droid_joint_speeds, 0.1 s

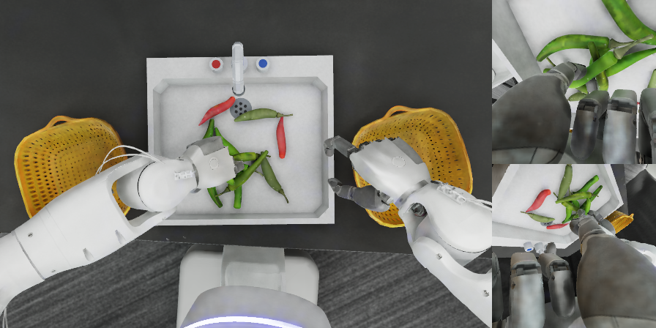R joints 107 -64 -43 112 -71 -4 -7, 419 -151 191, -4 41 -91, -100 -8 0, 38, tips -48 -71 198, -46 -117 197, -24 -75 101, -4 -76 95, 16 -83 86. L joints 83 -40 -25 94 -118 11 11, 406 56 56, 0 1 -100, 60 -80 0, 8, tips -40 85 193, -40 100 193, -21 73 101, -1 75 98, 17 80 87. Camera 435 -1 856, -2 1 -100, 1 -100 -1

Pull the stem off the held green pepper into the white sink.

[0.00, 0.00, 0.00, 0.00, 0.00, 0.00, 0.00, 0.60, 0.000, 0.000, 0.000, 0.000, 0.000, 0.000, 0.000, 0.000, 0.000, 0.000, 0.000, 0.000, 0.000, 0.000, 0.000, 0.11, -0.09, 0.09, 0.13, 0.15, 0.08, 0.02, 0.91, 0.000, 0.000, 0.000, 0.000, 0.000, 0.000, 0.000, 0.000, 0.000, 0.000, 0.000, 0.000, 0.000, 0.000, 0.000]
